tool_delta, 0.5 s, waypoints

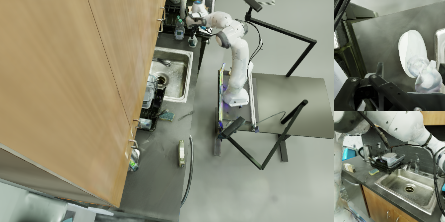R 246 1609 1571, 0 100 0, -38 0 -92, 81. Camera 1856, 1 89 45, 100 -1 0

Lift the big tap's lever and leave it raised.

R492518432500491498499
